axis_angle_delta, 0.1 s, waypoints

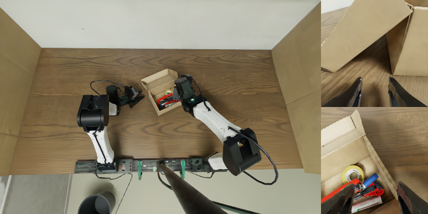R 394 -115 131, 64 -1 -77, -6 -100 -4, 49. L 408 115 29, 42 -86 -29, -90 -44 2, 29. Camera 38 33 903, 32 -4 -95, -1 -100 3

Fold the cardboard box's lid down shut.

right position: -0.3 -1.2 1.8; rotation: -0.13 -0.37 0.92 16.1; gripper: 5.0
left position: 0.0 0.0 0.1; rotation: 0.98 0.06 -0.17 0.8; gripper: 2.9
